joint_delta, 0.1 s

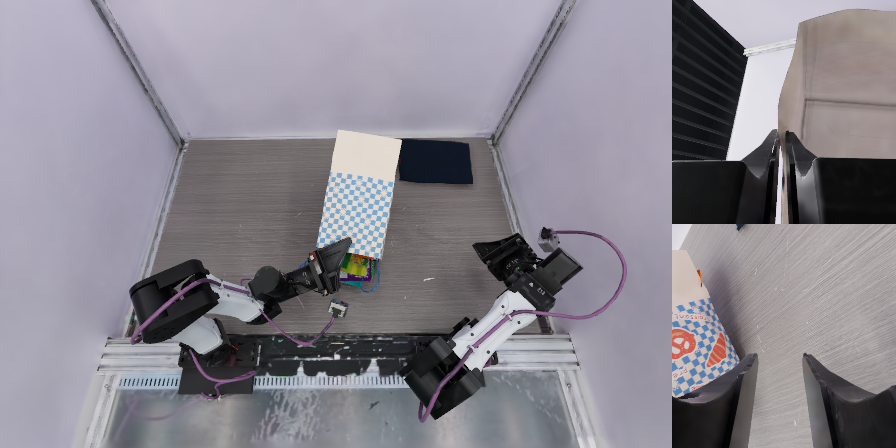R joints -54 42 33 -37 -49 13, 213 -368 173, 88 8 -47, -31 -66 -68, 35. L joints -60 88 18 87 13 111, 185 -26 271, 27 -92 29, 48 -13 -87, 6. Camera -165 -12 972, 50 1 -87, 0 -100 -2

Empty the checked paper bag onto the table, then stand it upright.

R500500500500500500501 L499506462505421560494
